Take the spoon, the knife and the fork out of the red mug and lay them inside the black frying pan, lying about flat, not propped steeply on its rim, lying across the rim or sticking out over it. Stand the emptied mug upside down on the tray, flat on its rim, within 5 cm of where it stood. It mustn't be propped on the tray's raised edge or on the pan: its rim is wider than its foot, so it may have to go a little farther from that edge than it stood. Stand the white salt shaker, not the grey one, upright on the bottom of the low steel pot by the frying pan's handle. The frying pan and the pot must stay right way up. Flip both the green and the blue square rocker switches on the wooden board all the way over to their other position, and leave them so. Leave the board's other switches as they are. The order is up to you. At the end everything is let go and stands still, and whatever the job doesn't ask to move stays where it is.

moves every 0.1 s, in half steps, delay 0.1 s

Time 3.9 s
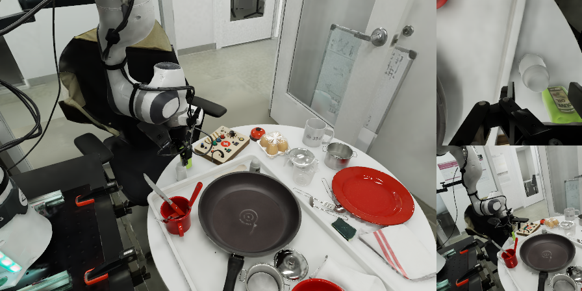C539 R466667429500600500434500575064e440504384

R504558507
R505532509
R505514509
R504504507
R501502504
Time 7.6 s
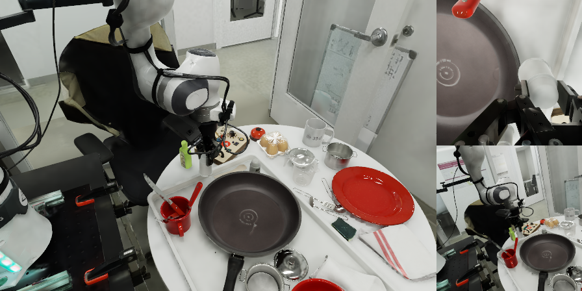C539 R492649410499600498435501576036e447491366

R593460358504494499490
R588472352504494499490
R582480349504494499490
R577490343503496497490
R571496340503496497490
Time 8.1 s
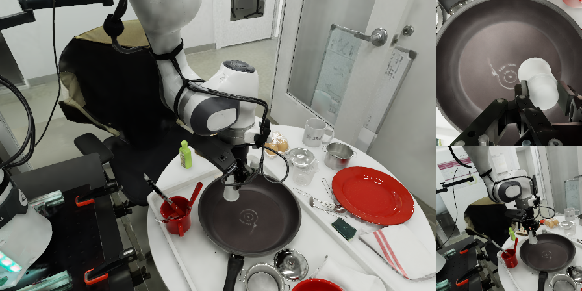C539 R511646381499600499435500576036e455488349

R567504339503494497490
R564512336503494497490
R567520336503494497490
R571526337503494497490
R566542370503494494490
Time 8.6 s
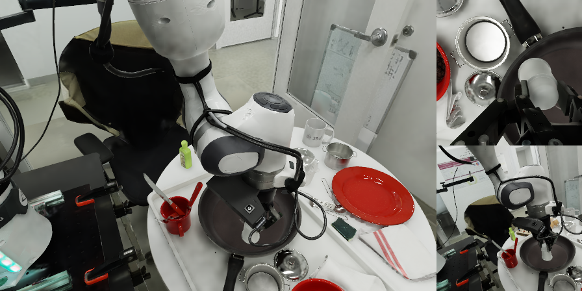C539 R522648348498600499435499576036e461490334

R557558401501494496490
R542566448501494496490
R534568481503494494490
R530550499502494493490
R528530503502494493490
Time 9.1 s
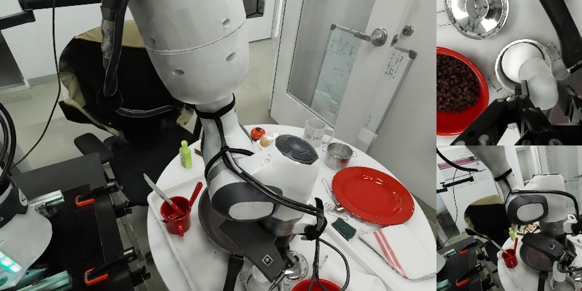C539 R527657332496600499435498576036e467497325

R528512503502494490490
R527500502502494490490
R524498502502494490490
R524498502500494492490
R517498500502496493490
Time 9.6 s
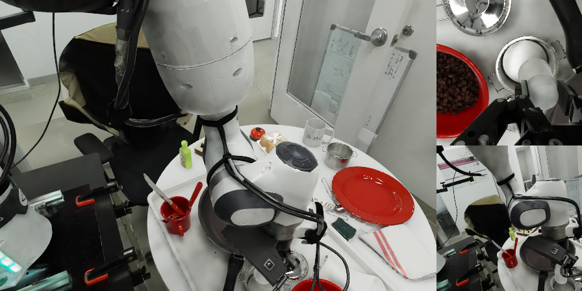C539 R529660332497600500434498575036e469500325

R511500500
R504502499
hold
hold
hold
